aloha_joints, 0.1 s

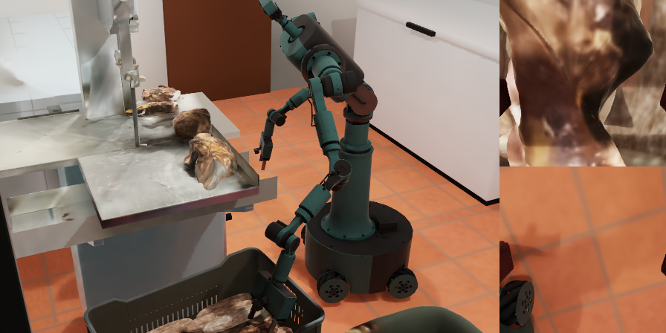R joints 118 -88 74 76 -9 -51 -158, 406 -419 -16, 16 -2 -99, -2 -100 2, 86. L joints -126 -40 84 -51 -67 38 14, 569 909 130, 36 19 -91, 47 -88 0, 86. Base. Camera 737 2295 1410, -9 -88 -47, -100 10 0
[-2.201, -0.702, 1.464, -0.882, -1.167, 0.670, 0.246, 1.00, 2.066, -1.538, 1.289, 1.332, -0.156, -0.887, -2.759, 1.00, 0.000, 0.000, 0.000]

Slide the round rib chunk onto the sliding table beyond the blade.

[-2.166, -0.689, 1.440, -0.932, -1.161, 0.689, 0.207, 1.00, 2.066, -1.538, 1.289, 1.332, -0.156, -0.887, -2.759, 1.00, 0.000, 0.000, 0.000]
